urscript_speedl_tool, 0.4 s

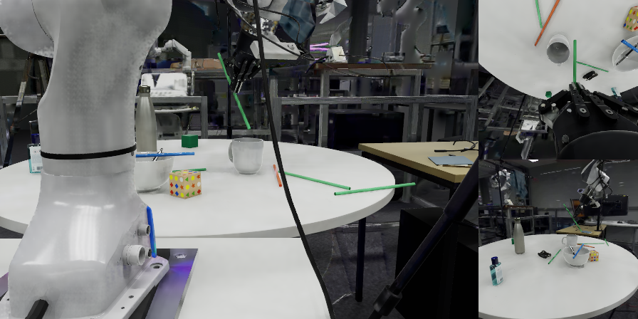R -11 13 1109, -31 85 42, -80 1 -60, 8. Camera 262, 0 19 98, 100 0 0

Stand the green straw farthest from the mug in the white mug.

speedl(in_tool([-0.008, -0.057, 0.045, -0.08, -0.17, -0.09]), a=5)
rq_move(232)
